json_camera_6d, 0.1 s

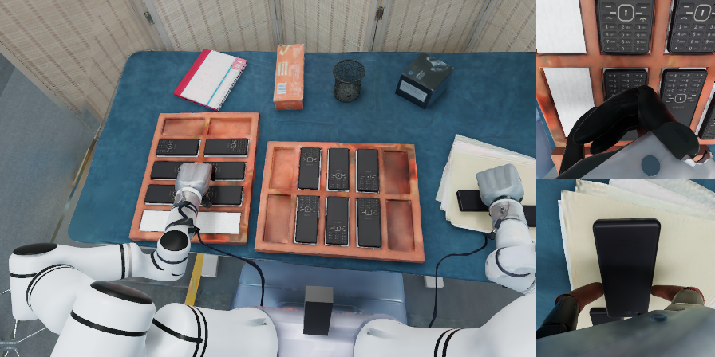R 550 55 853, 35 43 83, 6 -90 43, 55, tips -6 86 129, -14 135 147, -18 83 83, -33 84 73, -48 86 62. L -154 34 936, 31 41 86, 7 -91 41, 66, tips 12 82 131, 27 137 147, 33 80 94, 46 78 77, 62 74 66. Camera 889, -12 -44 -89
{"right": {"position": [0.550, 0.055, 0.853], "rotation": [-0.934, 0.099, 0.344, 0.065, -0.898, 0.435], "gripper": 0.055, "thumb": [-0.006, 0.086, 0.129], "index": [-0.014, 0.135, 0.147], "middle": [-0.018, 0.083, 0.083], "ring": [-0.033, 0.084, 0.073], "little": [-0.048, 0.086, 0.062]}, "left": {"position": [-0.154, 0.034, 0.936], "rotation": [-0.948, 0.073, 0.309, 0.065, -0.908, 0.414], "gripper": 0.066, "thumb": [0.012, 0.082, 0.131], "index": [0.027, 0.137, 0.147], "middle": [0.033, 0.080, 0.094], "ring": [0.046, 0.078, 0.077], "little": [0.062, 0.074, 0.066]}}

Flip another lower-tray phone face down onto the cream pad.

{"right": {"position": [0.550, 0.059, 0.860], "rotation": [-0.929, 0.104, 0.354, 0.064, -0.900, 0.432], "gripper": 0.032, "thumb": [-0.006, 0.086, 0.130], "index": [-0.014, 0.135, 0.147], "middle": [-0.018, 0.083, 0.083], "ring": [-0.033, 0.084, 0.073], "little": [-0.048, 0.086, 0.062]}, "left": {"position": [-0.153, 0.036, 0.941], "rotation": [-0.948, 0.082, 0.306, 0.058, -0.905, 0.422], "gripper": 0.072, "thumb": [0.012, 0.083, 0.131], "index": [0.027, 0.137, 0.147], "middle": [0.033, 0.080, 0.094], "ring": [0.046, 0.078, 0.077], "little": [0.062, 0.074, 0.066]}}
